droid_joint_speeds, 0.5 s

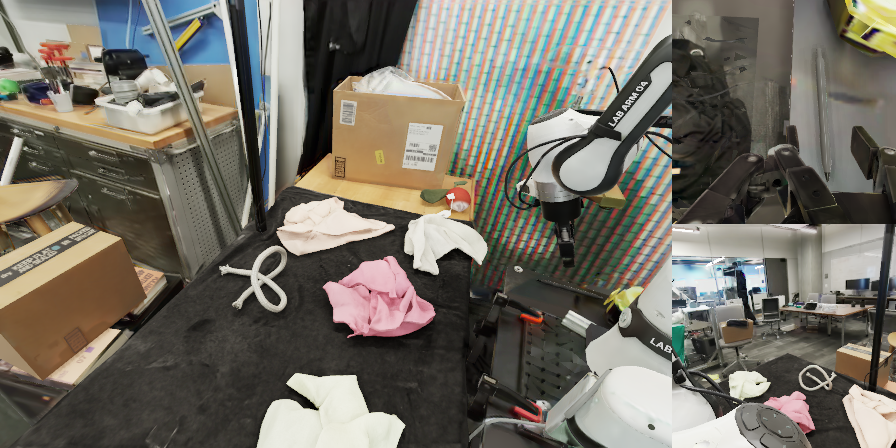R joints -25 -1 -31 -164 -40 144 -25, 105 -260 57, -43 -3 -90, -10 99 1, 40. Camera 292 545 540, 40 -72 -56, -86 -51 4

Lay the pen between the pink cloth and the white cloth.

[-0.02, 0.04, -0.02, -0.04, -0.11, 0.08, 0.04, 0.52]
